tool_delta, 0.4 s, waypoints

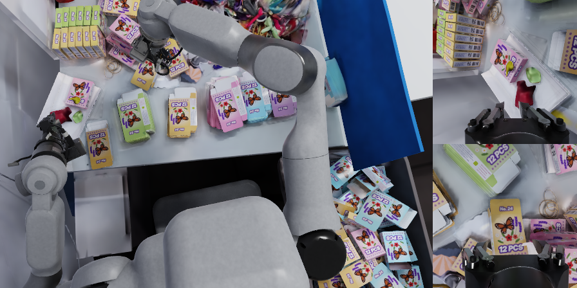R -201 1077 455, -23 97 5, -85 -23 47, 78. L -476 1071 273, -26 71 65, 26 71 -66, 24. Camera 1145, 0 98 18, 100 0 0

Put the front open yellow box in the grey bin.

R504498537498498499500 L500500500500500500499
